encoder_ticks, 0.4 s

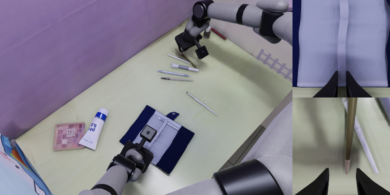R joints -51 38 -53 -50 -92 -53 -16, 502 -363 42, 18 -7 -98, 19 98 -3, 34. L joints -68 48 -110 -98 41 5 -12, 302 107 24, 9 -50 -86, -99 -17 0, 10. Camera 103 303 889, 35 -37 -86, -72 -69 0
1473,2485,1451,1479,1004,1441,1867,34,1277,2594,792,929,2514,2106,1908,10

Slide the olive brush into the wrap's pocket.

1475,2483,1457,1482,1002,1433,1877,36,1277,2594,792,929,2514,2106,1908,0
